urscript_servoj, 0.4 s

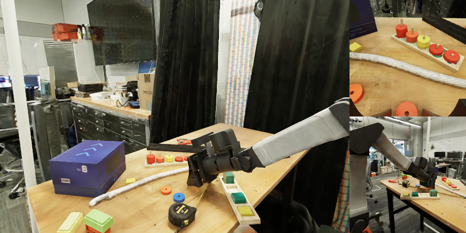R joints 2 96 57 12 0 0, 471 19 12, 89 4 -46, 4 -100 0, 51. Camera 67 476 393, 72 -66 -23, -68 -73 -2
servoj([0.0403, 1.6727, 0.9906, 0.2068, -0.0008, 0.0018])
rq_move(80)

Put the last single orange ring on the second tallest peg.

servoj([0.0403, 1.6721, 0.9889, 0.2162, -0.0008, 0.0017])
rq_move(82)
